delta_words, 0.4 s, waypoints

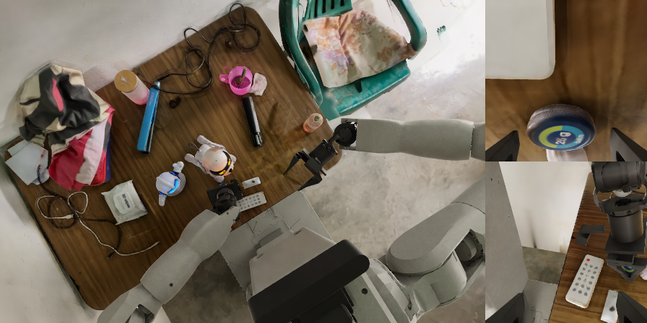R 158 1115 36, -69 31 -65, -69 0 73, 64. L -70 1297 14, -13 94 31, -93 -1 -36, 64. Camera 1314, 0 100 8, 100 0 0

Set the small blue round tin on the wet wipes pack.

R right 0 tipaway 0 open 1 L right 2 down 1 near 1 tipaway 0 close 2
